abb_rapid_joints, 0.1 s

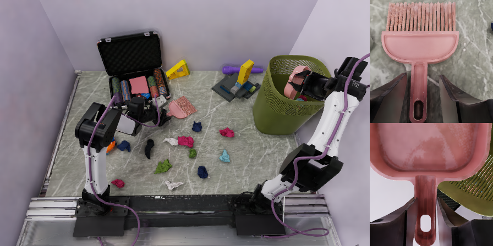R joints -34 88 98 -59 -28 87, 376 -419 341, 75 8 -65, -63 36 -68, 26. L joints -18 120 52 44 35 16, 431 65 33, 53 -78 -33, -83 -55 -2, 43. Camera -180 9 947, 52 -3 -85, -2 -100 3
T_ROB_R: MoveAbsJ [-33.6,88.0,97.9,-58.5,-28.4,86.6], vmax, fine, tool0;
T_ROB_R: g_MoveTo 26.3;
T_ROB_L: MoveAbsJ [-18.4,120.5,51.8,44.4,34.9,16.0], vmax, fine, tool0;
T_ROB_L: g_MoveTo 43.1;

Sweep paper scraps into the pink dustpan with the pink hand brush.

T_ROB_R: MoveAbsJ [-33.5,84.2,93.9,-53.6,-28.2,114.8], vmax, fine, tool0;
T_ROB_R: g_MoveTo 0.0;
T_ROB_L: MoveAbsJ [-18.2,121.9,50.5,49.4,36.5,13.9], vmax, fine, tool0;
T_ROB_L: g_MoveTo 43.7;
